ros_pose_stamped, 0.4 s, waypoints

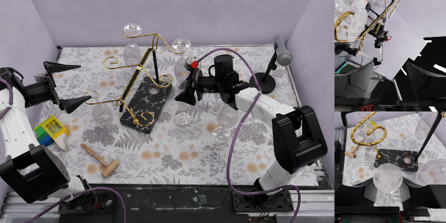R 350 -25 190, 23 92 -30, 96 -26 -6, 49. L 262 264 366, 54 -82 -21, 55 16 82, 91. Camera -190 3 940, 52 2 -85, 0 -100 -2
right_pose: {position: {x: 0.3497, y: -0.0255, z: 0.1900}, orientation: {x: -0.651, y: -0.476, z: -0.455, w: 0.377}}
right_gripper: {position: 0.0491}
left_pose: {position: {x: 0.2623, y: 0.2642, z: 0.3661}, orientation: {x: 0.649, y: 0.427, z: 0.001, w: 0.630}}
left_gripper: {position: 0.0910}

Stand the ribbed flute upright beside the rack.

right_pose: {position: {x: 0.3720, y: 0.0018, z: 0.1867}, orientation: {x: -0.642, y: -0.479, z: -0.474, w: 0.365}}
right_gripper: {position: 0.0429}
left_pose: {position: {x: 0.2423, y: 0.2904, z: 0.3164}, orientation: {x: 0.536, y: 0.555, z: -0.077, w: 0.631}}
left_gripper: {position: 0.0916}
